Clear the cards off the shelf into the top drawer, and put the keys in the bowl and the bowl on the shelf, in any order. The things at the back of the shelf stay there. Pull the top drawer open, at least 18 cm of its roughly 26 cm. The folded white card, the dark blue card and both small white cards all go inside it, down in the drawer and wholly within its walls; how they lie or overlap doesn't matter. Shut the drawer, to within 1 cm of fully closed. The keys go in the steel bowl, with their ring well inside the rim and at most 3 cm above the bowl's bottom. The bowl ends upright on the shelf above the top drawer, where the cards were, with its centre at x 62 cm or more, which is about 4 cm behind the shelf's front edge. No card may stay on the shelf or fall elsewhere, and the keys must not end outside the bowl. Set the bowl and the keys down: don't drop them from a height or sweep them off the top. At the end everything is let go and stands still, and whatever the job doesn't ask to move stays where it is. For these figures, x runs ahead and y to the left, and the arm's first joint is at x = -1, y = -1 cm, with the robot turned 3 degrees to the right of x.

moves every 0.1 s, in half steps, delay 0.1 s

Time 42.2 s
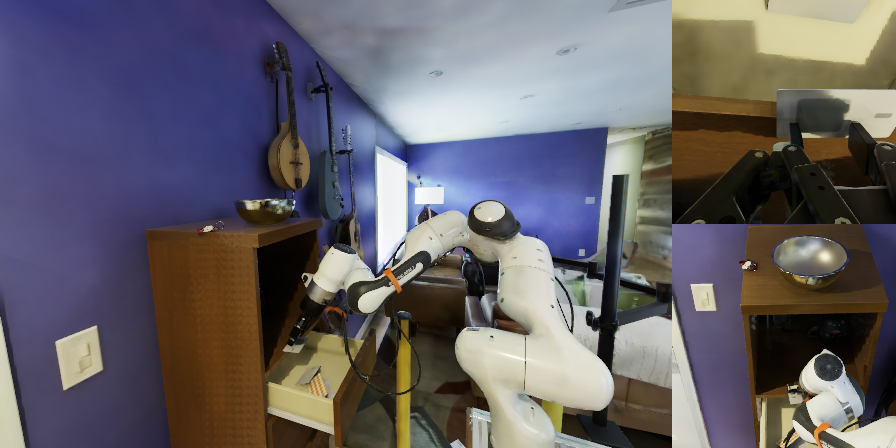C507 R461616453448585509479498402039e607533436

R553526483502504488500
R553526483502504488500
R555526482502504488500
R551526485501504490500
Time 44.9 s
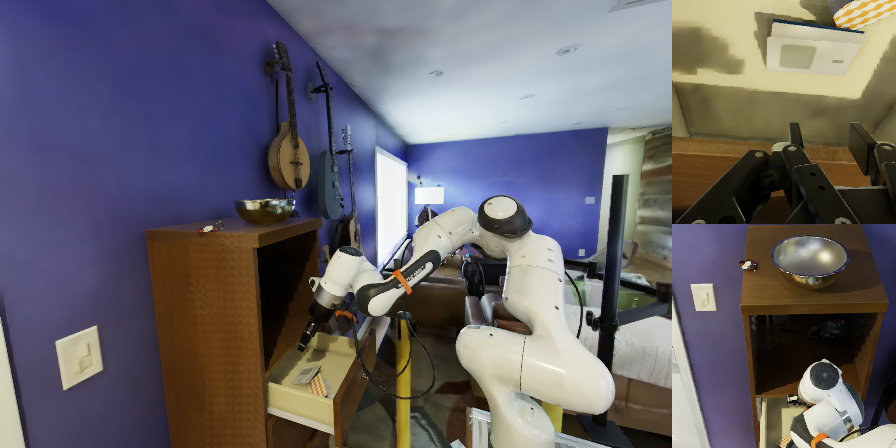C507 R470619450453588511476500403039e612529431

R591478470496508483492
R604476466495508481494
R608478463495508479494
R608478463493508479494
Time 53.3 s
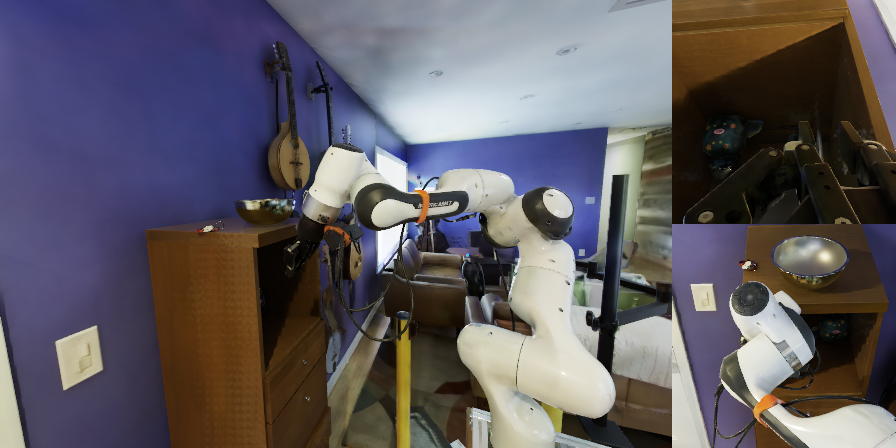C507 R469546421454584528454503412024e615520417

R502370426505506497500
R502370426505506497500e447464448
R494370430506508497500e440462441
R487370434506508497500
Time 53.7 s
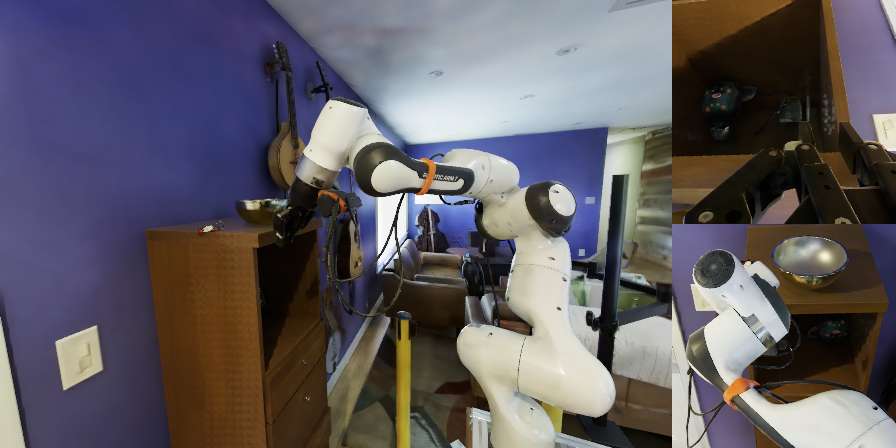C507 R467527413451581532451504413024e609516411

R468400457506506497508
R450430479505506497508
R438458497505504495505
R455482506503502490500
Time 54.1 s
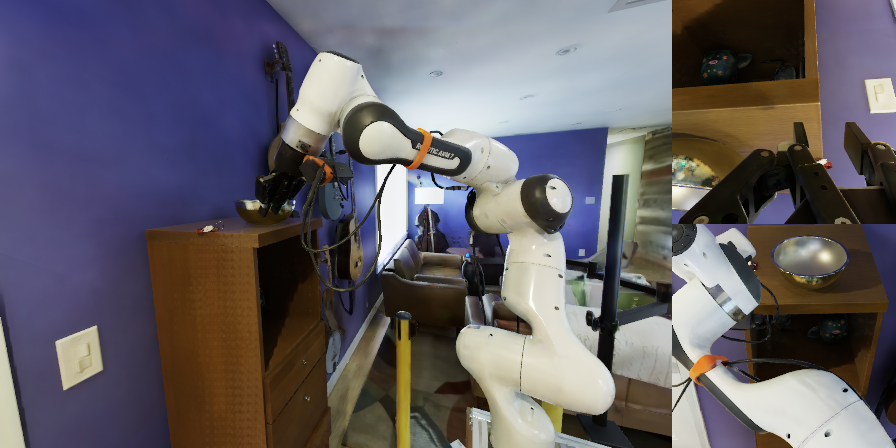C507 R459509407448577537448505415032e600512404

R447494515503500492512
R438504522503498494512
R427510528503496494511
R442514524501496494500
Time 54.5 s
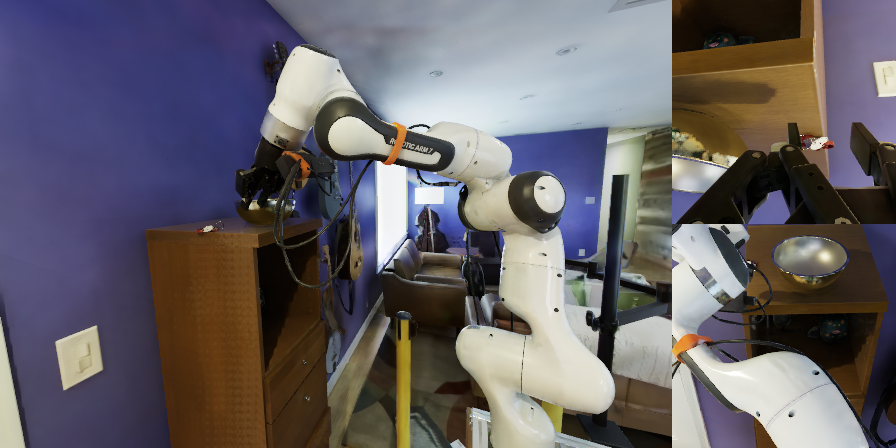C507 R449506410448575540445507417043e591510396

R440514526503496494511
R434514525503496494512
R425514530503496494509
R440516526503496494500
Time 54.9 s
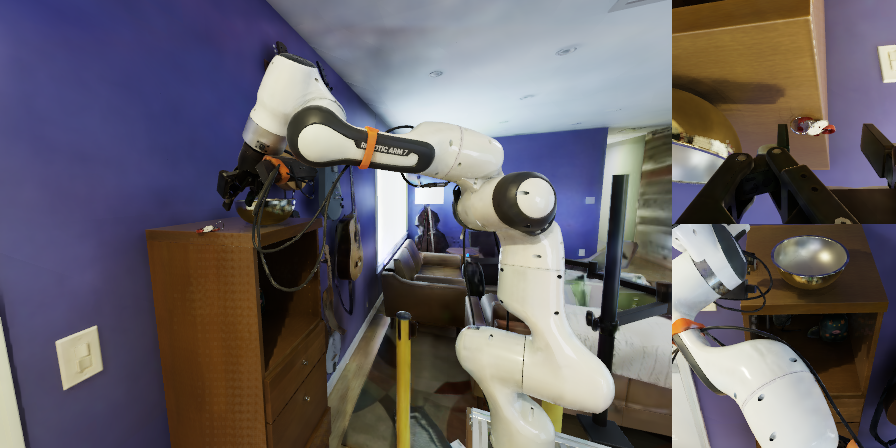C507 R437507415446573542445507417056e582509389

R437514530503498494512
R438516528503498494512
R439516532503498494509
R444518537505500495500
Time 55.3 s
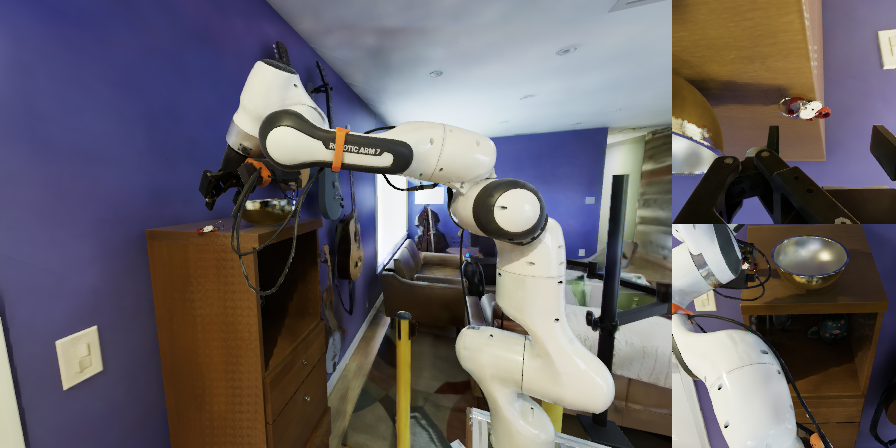C507 R427506418445572542445507417068e572511380

R455522534505500493500
R463524531503500492505
R471524530499500492505
R478524529497498494500
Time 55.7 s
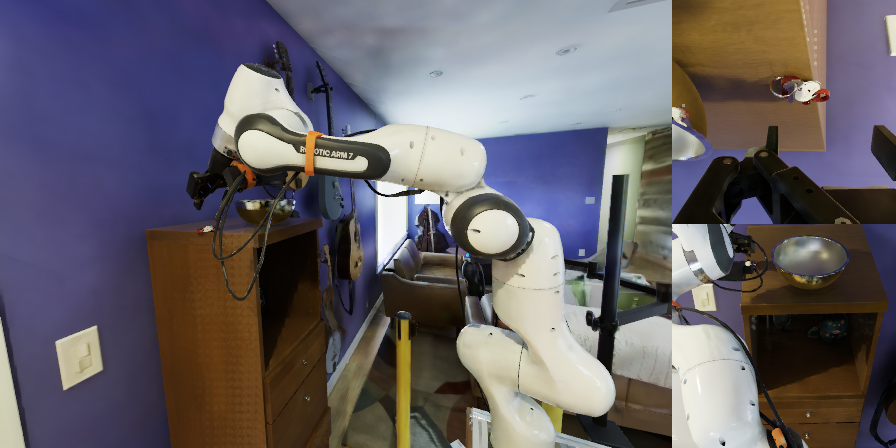C507 R421506420445570546444510417071e565513374

R484524530497498494500
R486526528497498494500
R486528526495498493500
R484528526495496493500
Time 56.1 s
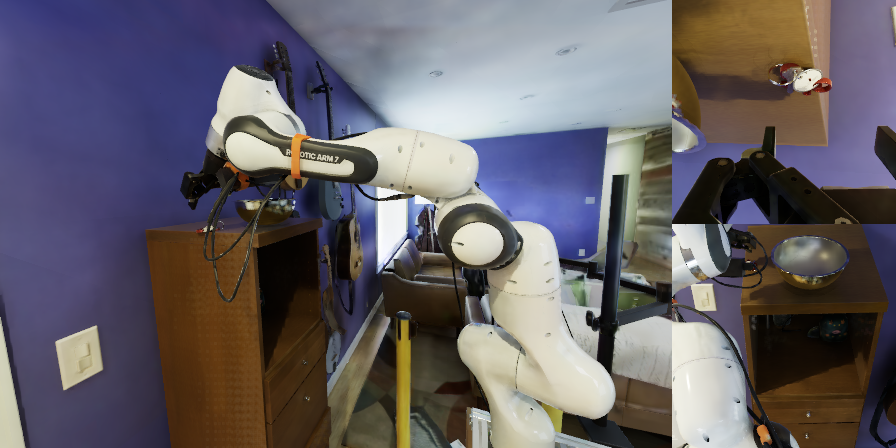C507 R418505421445569547444511418073e560515372

R488530525493496493500
R493530521493496493500
R499530518493496493500
R502528514493496493500
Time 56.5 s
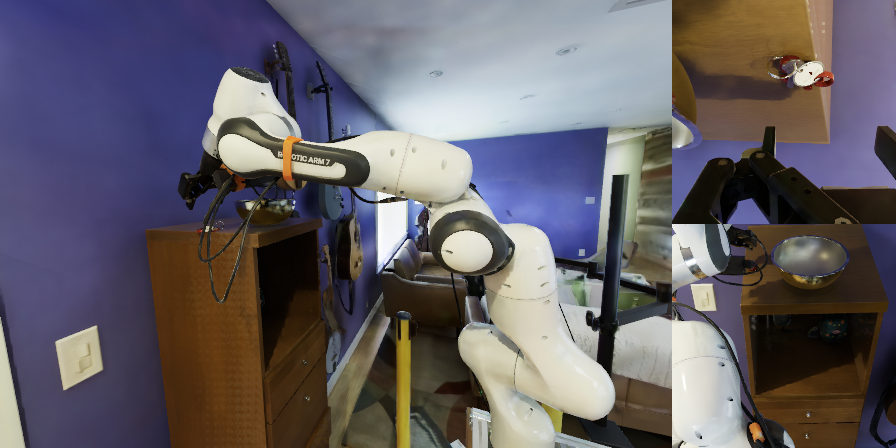C507 R416505423445568548443512419073e557517371

R504530515491496493500
R504530515491496493500
R506528515493496493500
R507522509495498493500
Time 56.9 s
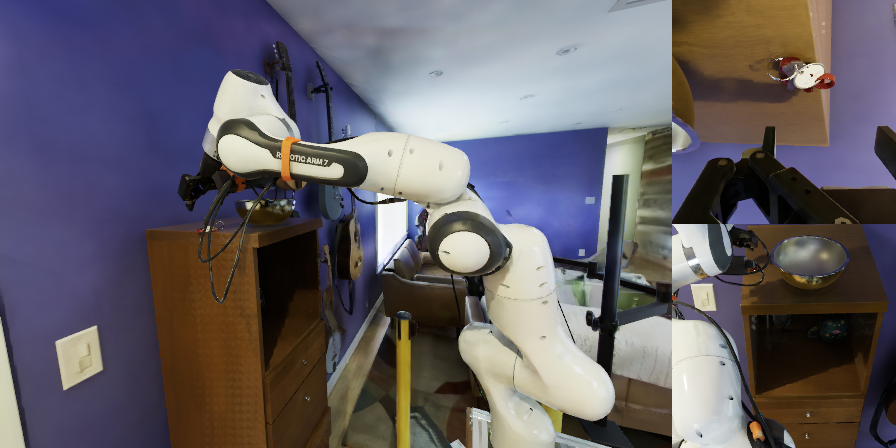C507 R415506424445569547444511418073e556517372

R506516501495498495500e498502498
R505510495
R505504497
R504500499
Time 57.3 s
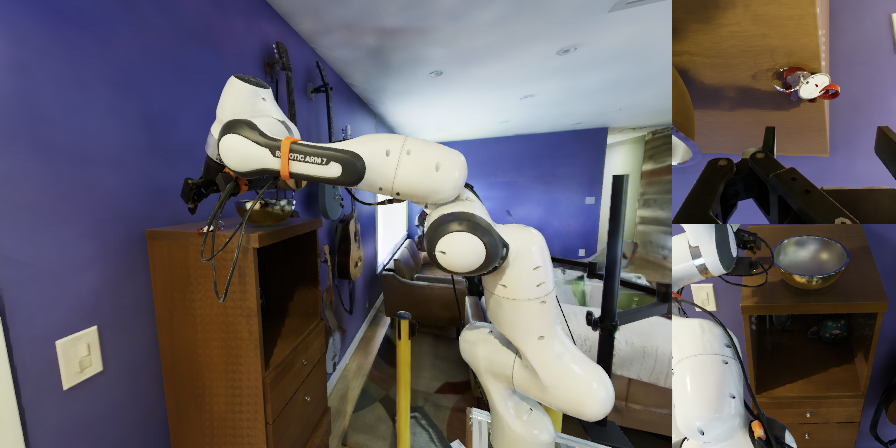C507 R416509425446571544446510417073e556517372

R503500496
hold
hold
hold
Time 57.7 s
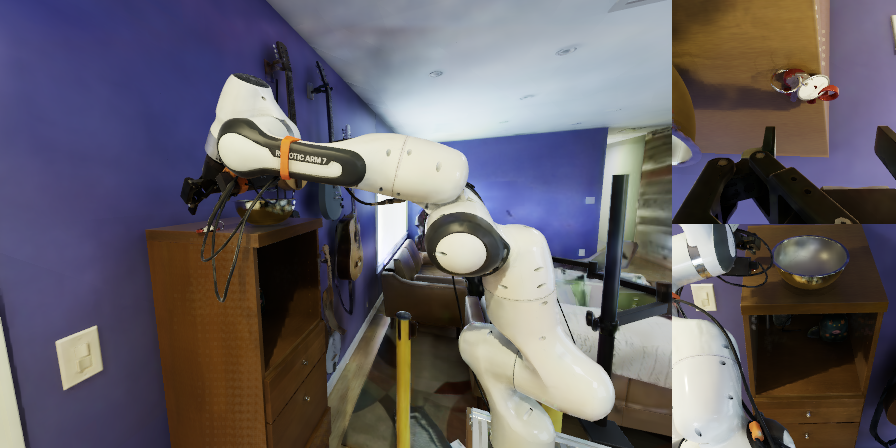C507 R416509424446571544445510417073e556517372

hold
hold
hold
hold
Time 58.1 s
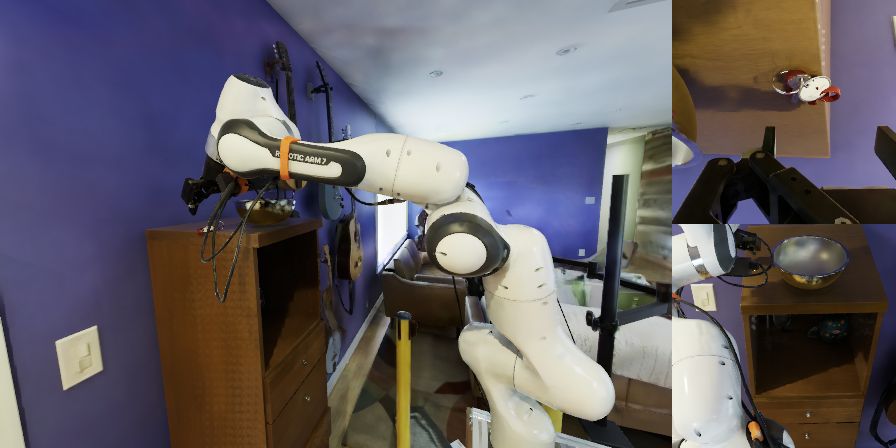C507 R416509425446572545445510417073e556517372

hold
R490516513498498498500
R481530524497496494500
R482530528499496494500
R479534531501496494500
R478530525
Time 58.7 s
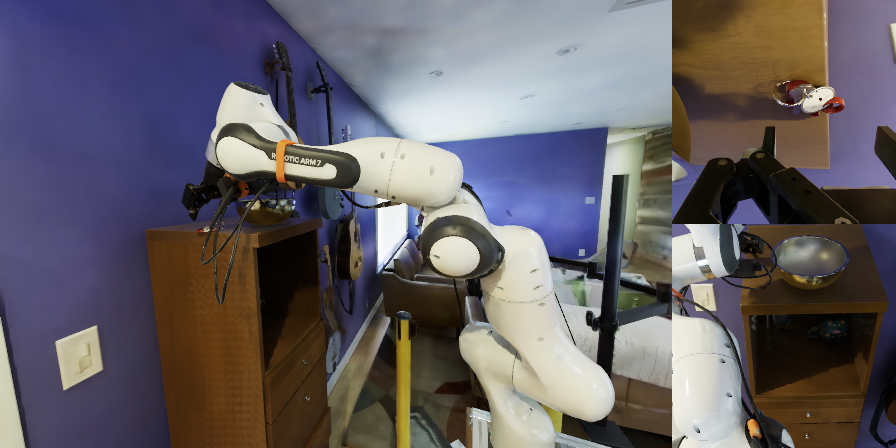C507 R415513427447574542447510416073e554518372

R477526519500496498500
R477522517
R479516517
R482514514
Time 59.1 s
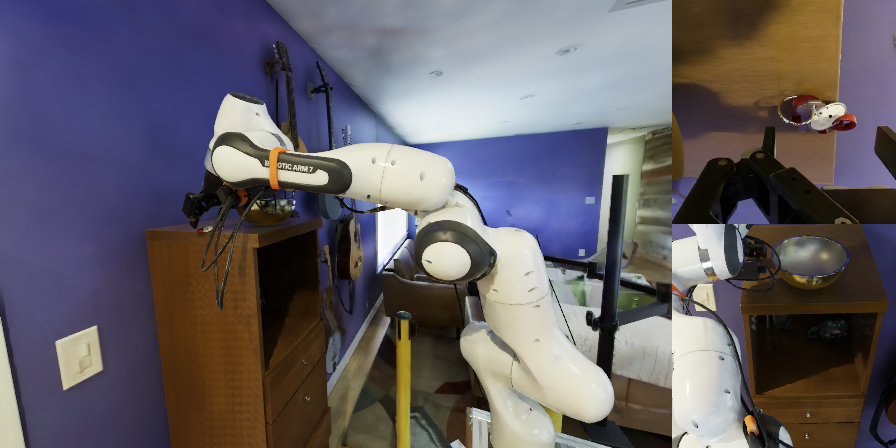C507 R413518429449575541448511415073e552519372

R484514510
R485516508
R487516508
R487516506
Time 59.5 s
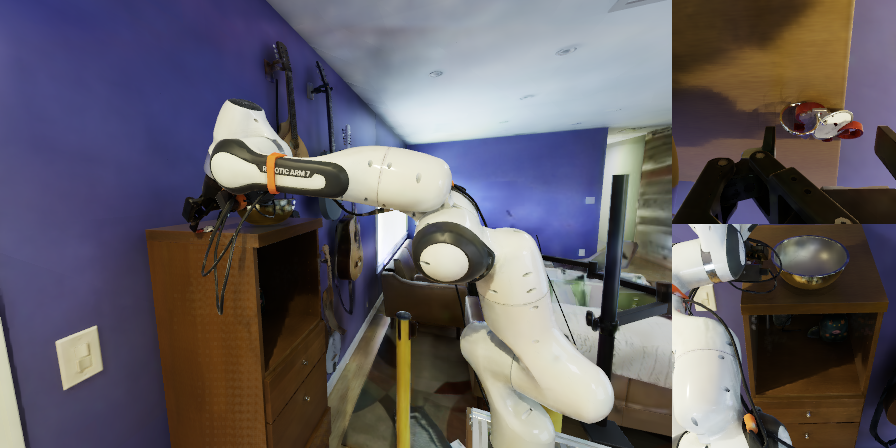C507 R412521431449575541448511415073e552520372

R490512503
R490506501
R492500499
R494498499
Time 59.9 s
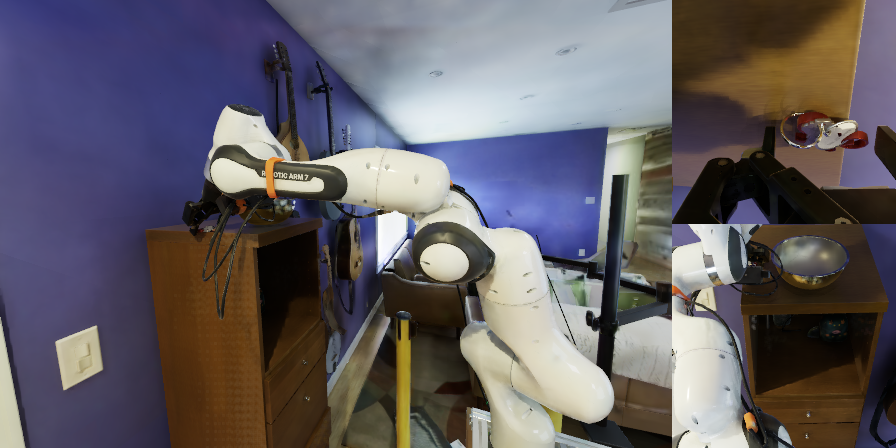C507 R412523431449575541448511415073e552520372

R494496499
R494496499
R496498499500498500460
R498498502500498500460
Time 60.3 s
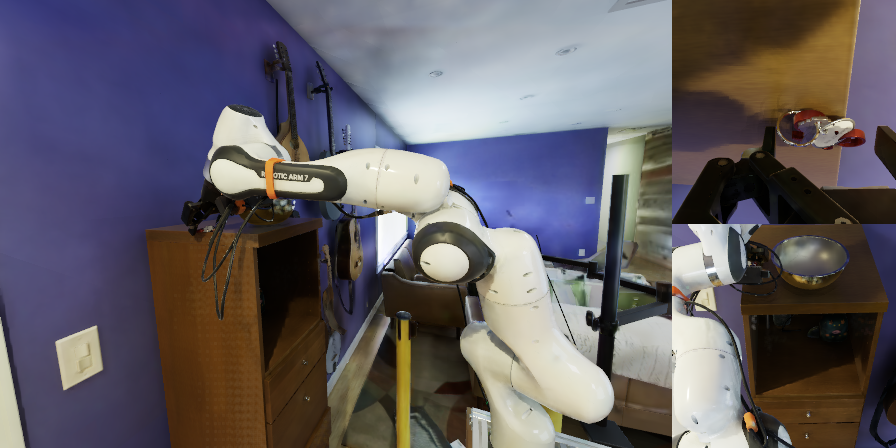C507 R411523430448575541448511415069e552520372

R499498504500498500460
R501500504500500500460
R502502500498500498460
R502502500500500498460
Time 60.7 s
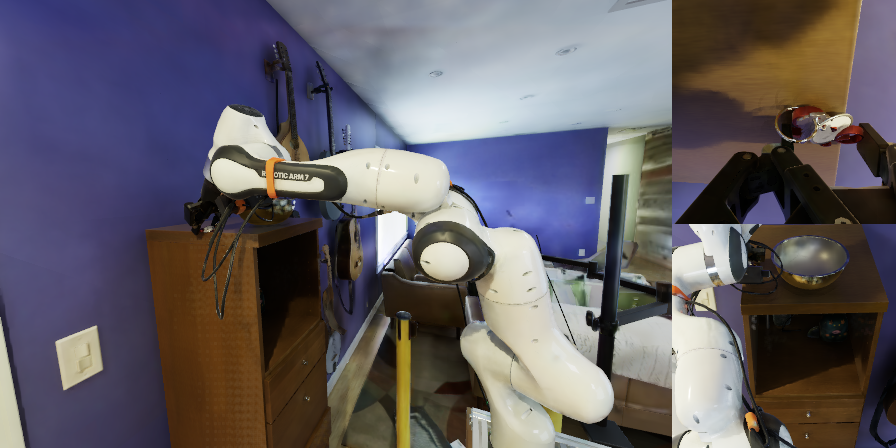C507 R411522431447575541449510415050e552520373

R502502500500500498460
hold
hold
hold
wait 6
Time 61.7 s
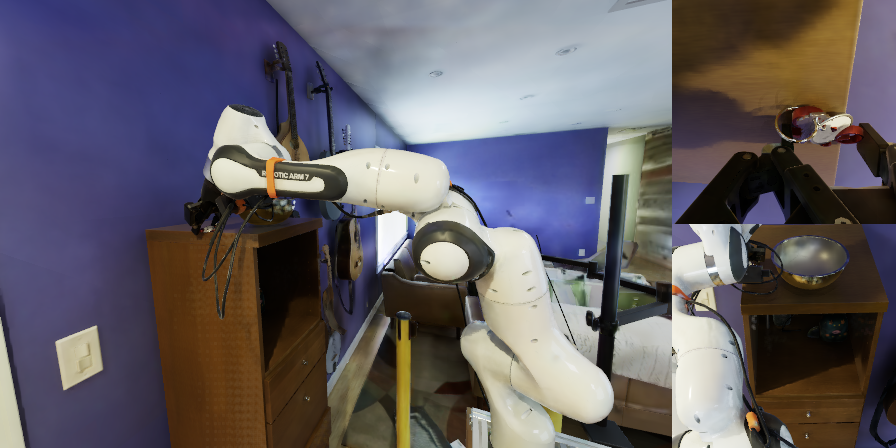C507 R411522431447575541449511415050e552520373

hold
hold
hold
R502480500495500505490
R504460499490500511490
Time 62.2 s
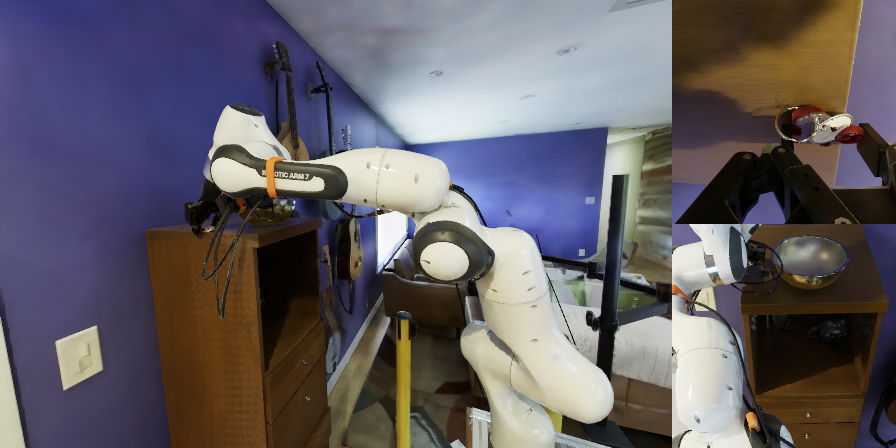C507 R411522431448575541449511415050e552519373

R508418499489500519490
R512378498490498529490
R522350501497498534490
R530338504503498535490
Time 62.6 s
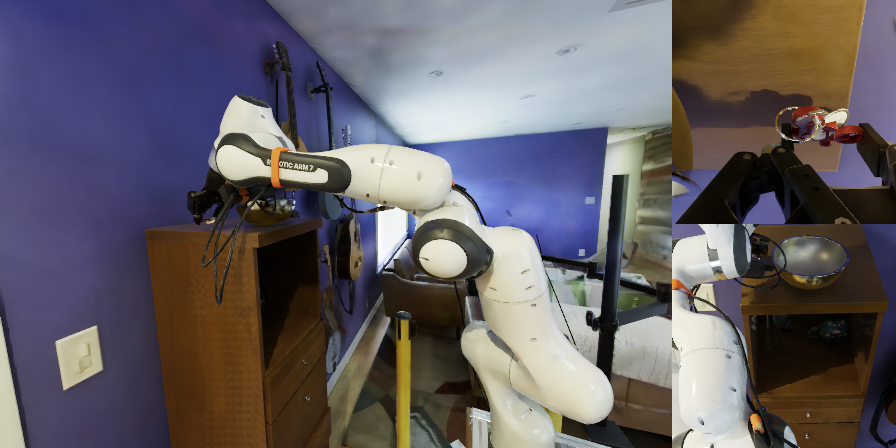C507 R412513432443572540448506415050e553519374

R544372520501498524490
R557412536500500514490
R566446546497500504490
R574470551496500497490
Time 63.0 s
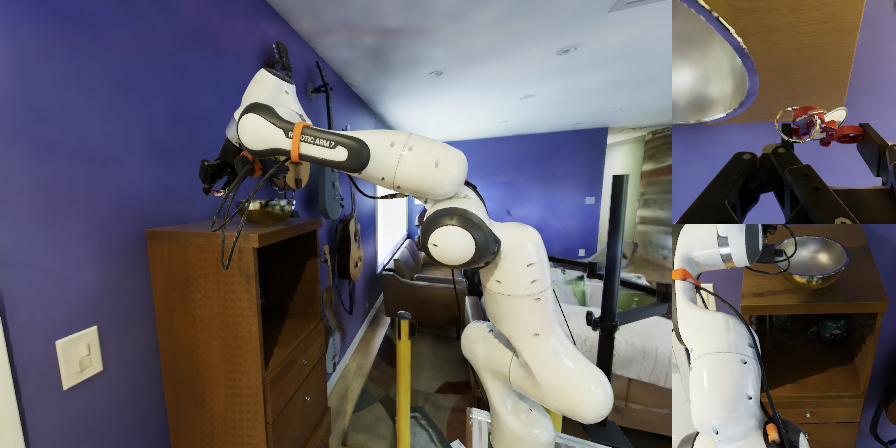C507 R419496436437566540448501415050e558516378

R578484551493498493490
R580492552491496491490
R556496536493496495490
R555496538493496495490
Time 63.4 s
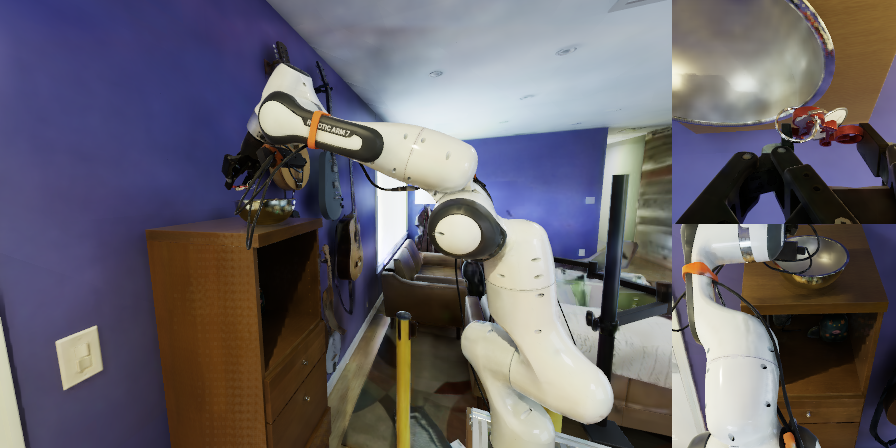C507 R431494444441571538447501415050e563514381

R557496540493496495490
R568496550493496493490
R551494538495496495490
R545508541493496493490
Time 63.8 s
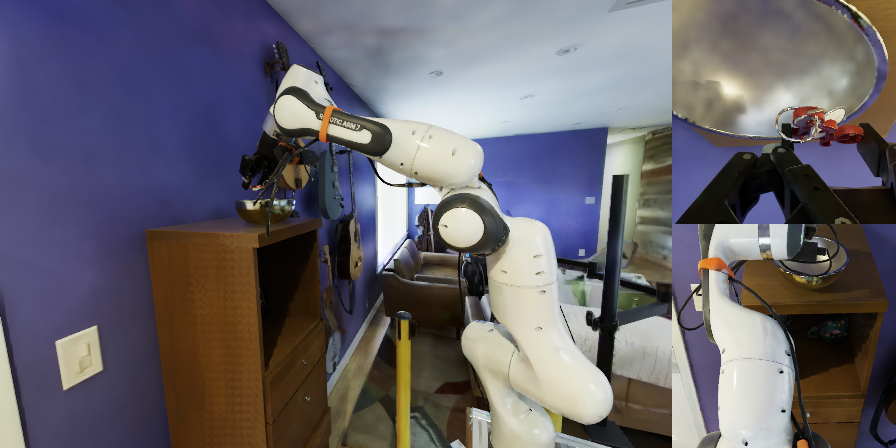C507 R442494452445576536447502415050e566513384

R538524544489496490490
R532528545489498490490
R506542541491500491490
R477554531495500491490
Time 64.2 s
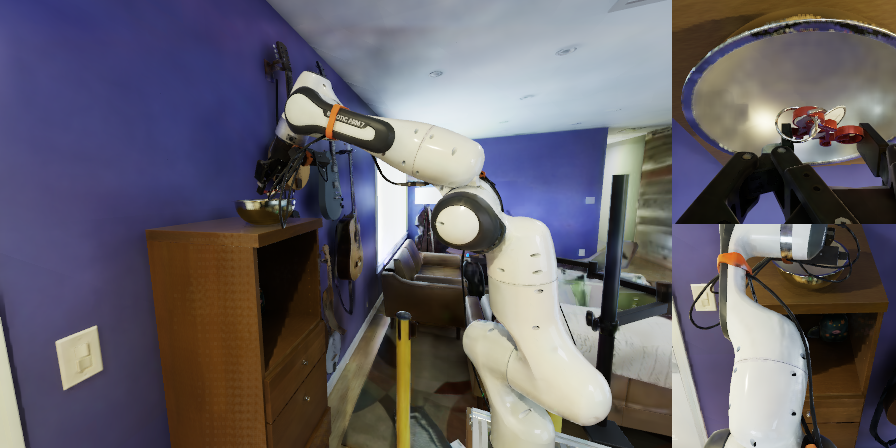C507 R449500458450582529449499414050e566513386

R458564522497500492490
R455550516
R462544515501500496490
R468536512500500498490
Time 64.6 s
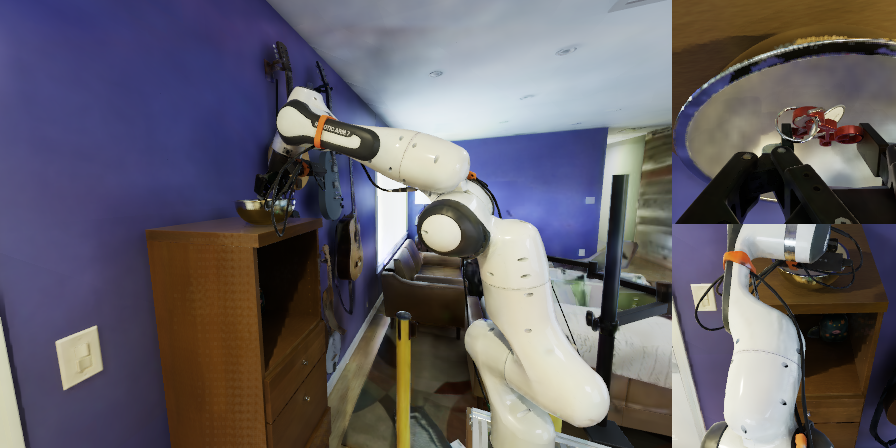C507 R445511460456586527448501414050e562515386

R474528511
R479524509498500502490
R479518507
R481514507
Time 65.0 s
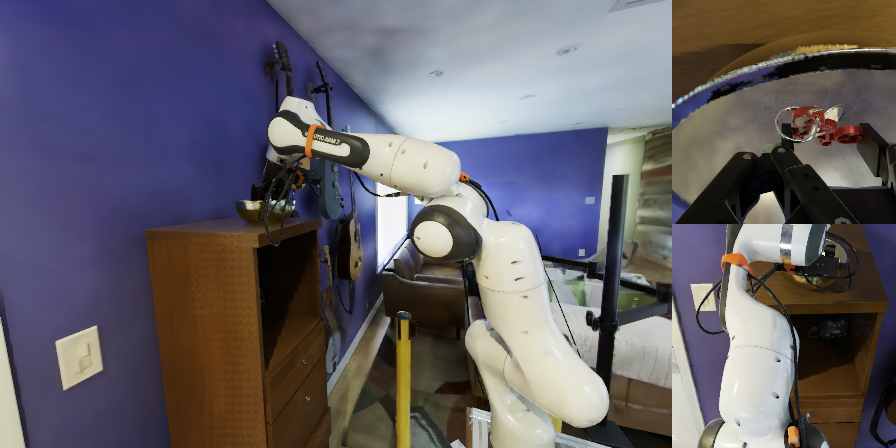C507 R443516461459587527448502415050e559516385

R485512506499498506490
R485510506499498506490
R483510504499498508490
R483510504501498508490
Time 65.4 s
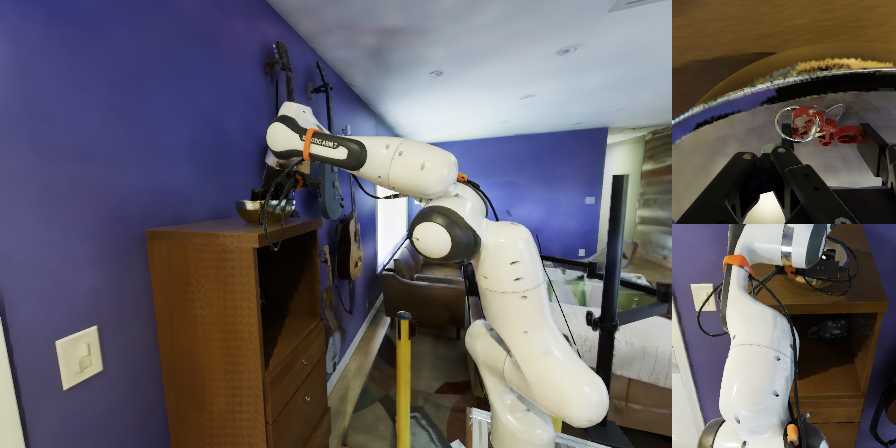C507 R443519461461588526448502415050e558516385

R484504502501498508490
R484498500501498508490
R488494500501498508490
R488494500501498508490
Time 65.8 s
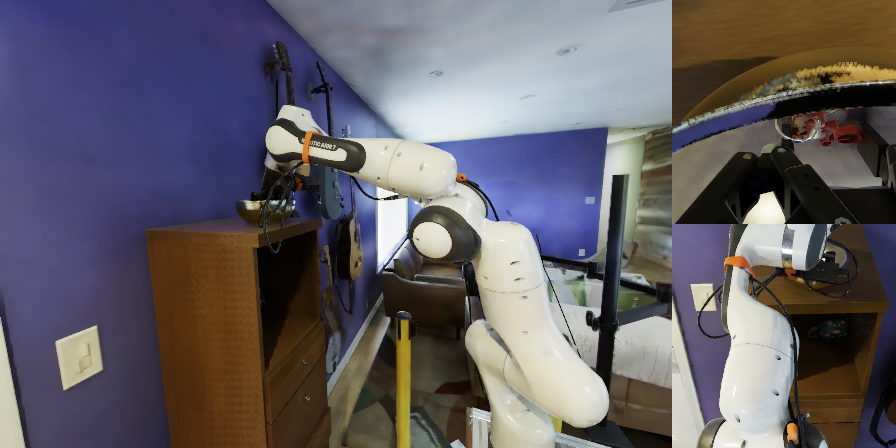C507 R443521461461588526448502415050e558516385

R488494500501498508490
R488494500501498508490
R490494501501498508490
R496496499499498506490
R500496500
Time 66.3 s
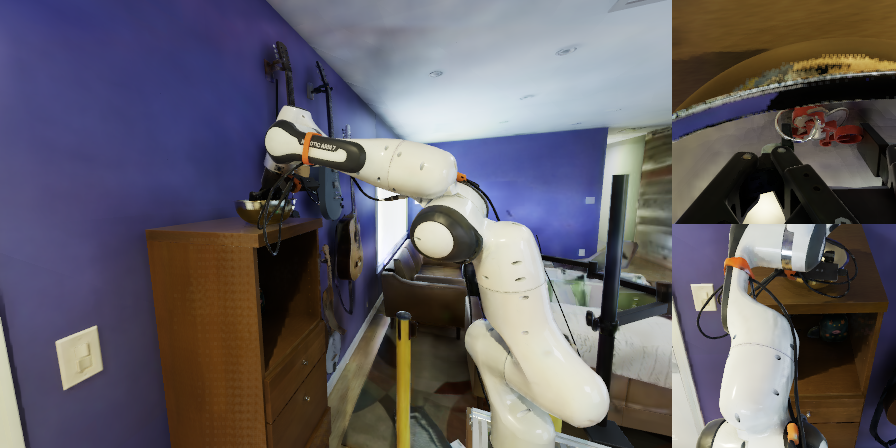C507 R441521461459587526448501415050e559516385

R502496500
R500496500
hold
hold
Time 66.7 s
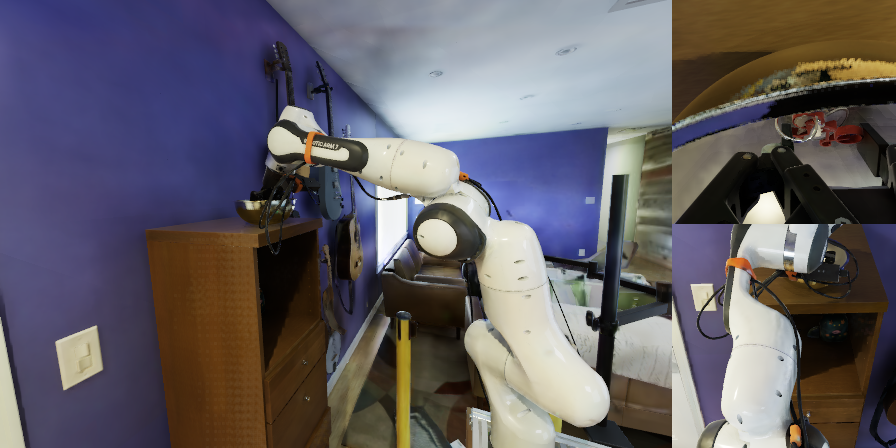C507 R442520462457587526449500414050e560515385

hold
hold
hold
hold
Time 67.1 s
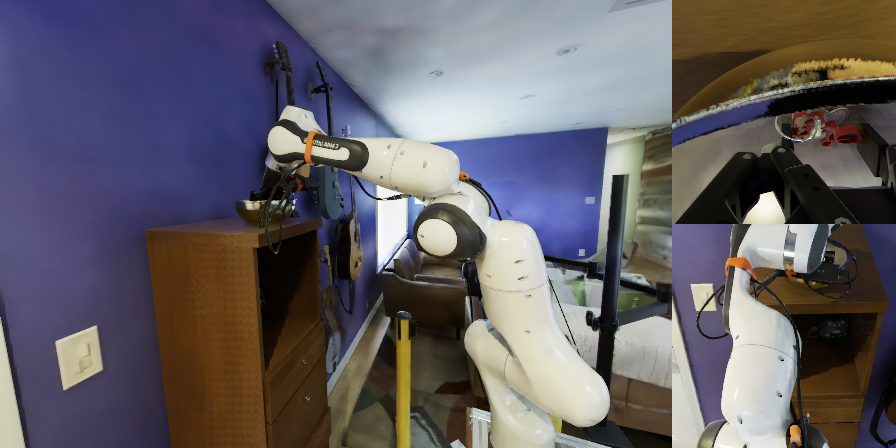C507 R441520461457587525449500414050e560515385

hold
R499500504502500500516
R499500504502502500516
R500500502502502500516
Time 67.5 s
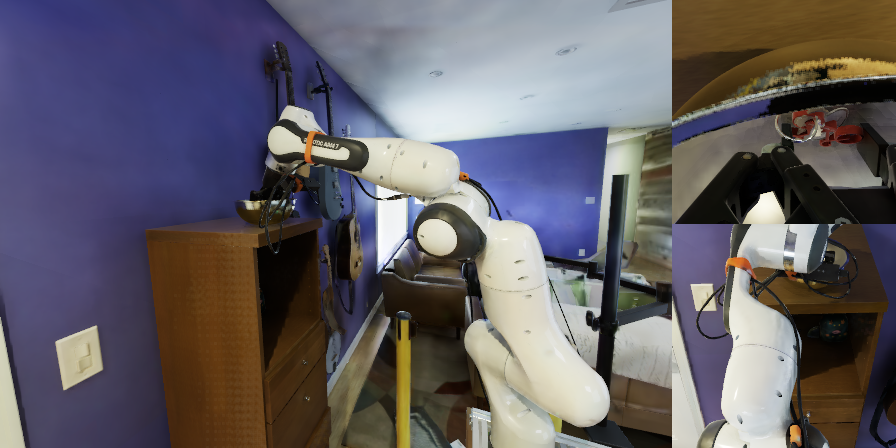C507 R441520461457587525449500414054e560515385

R500502502500500498509
hold
hold
hold
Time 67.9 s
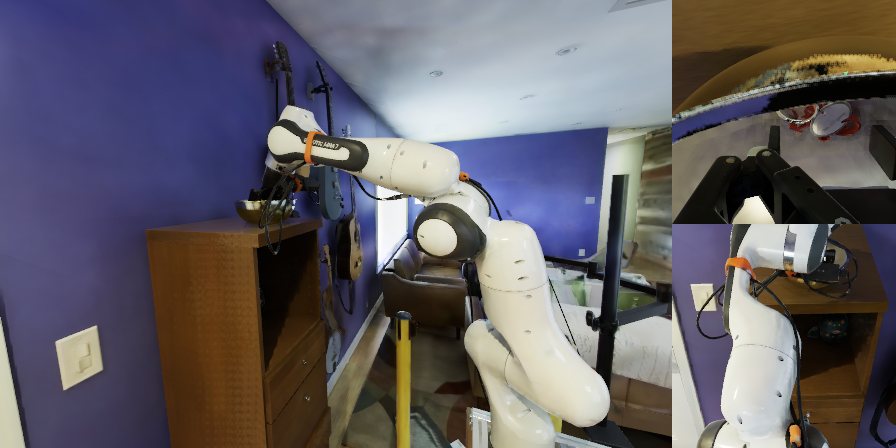C507 R441520461457586525449500414066e560515385

hold
hold
hold
hold
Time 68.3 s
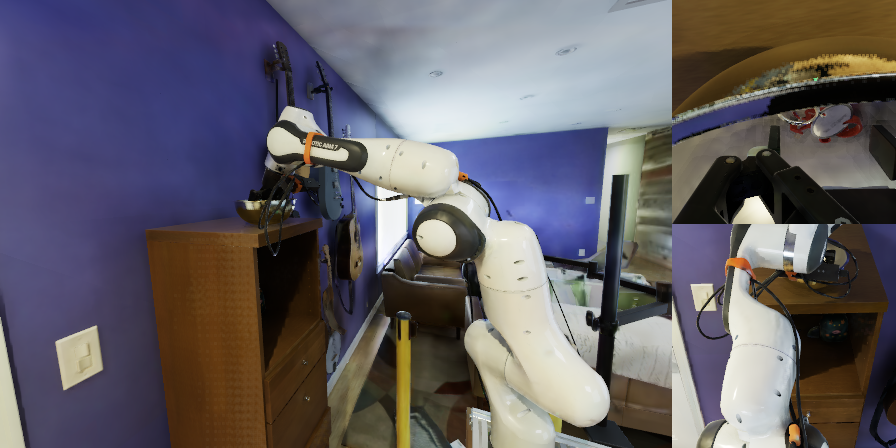C507 R441521462457587526449500414066e560515385

R505474495
R509452491502500500500
R514422476510488503500
R518402460517476508500
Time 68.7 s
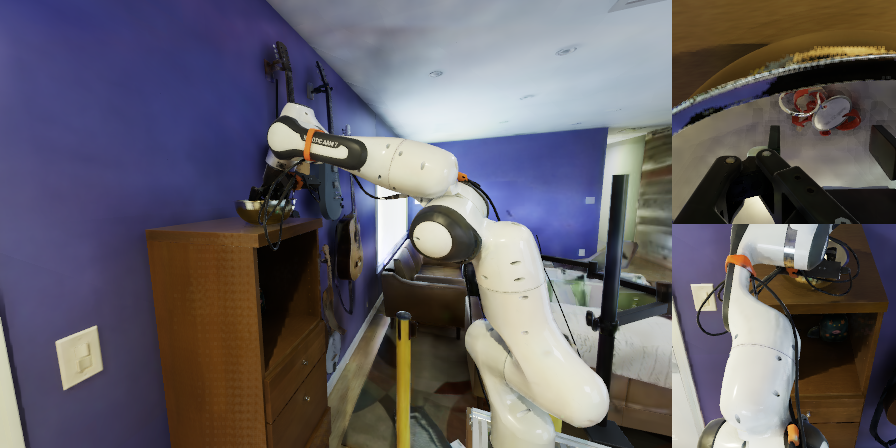C507 R442516461456586526450501413066e560515385

R524398445523466509500
R534400434525460510500
R538422431522454505496
R538450429518450499500
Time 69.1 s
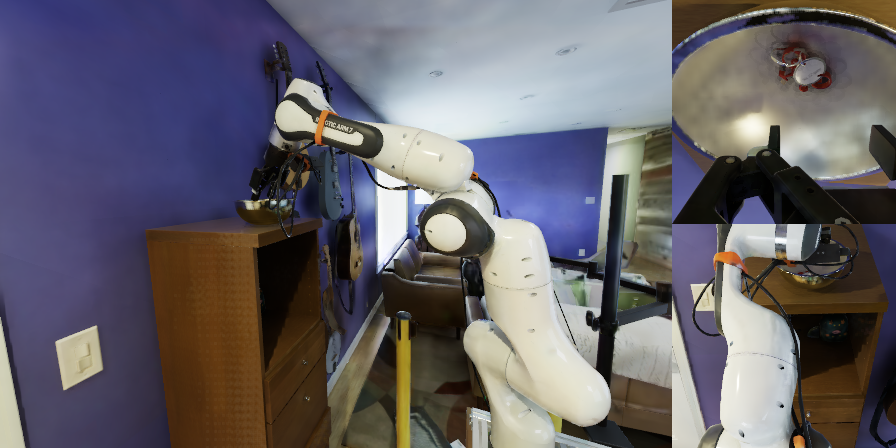C507 R445502454451582530462511408066e564514385

R534482434517448492492
R529504437514452490495
R522514447509462491500
R521516452507466491500
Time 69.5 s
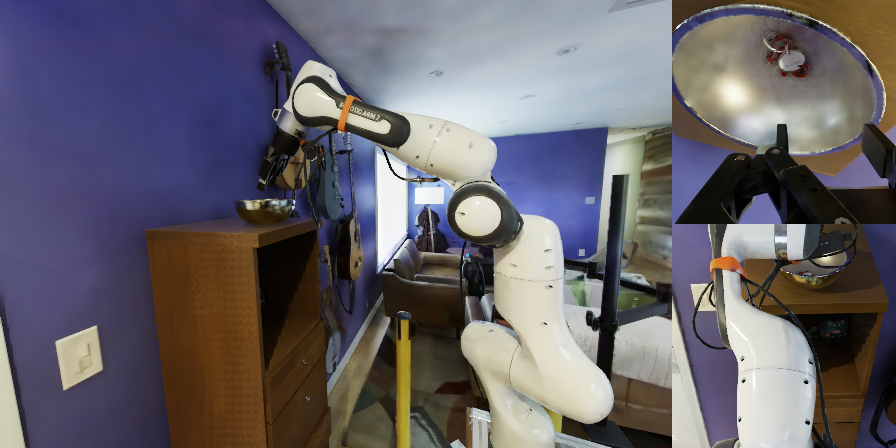C507 R449495446447580527484521404057e573511386

R520516458507470491500
R519514462507472491500
R517514464505476493500
R514512470505480495500
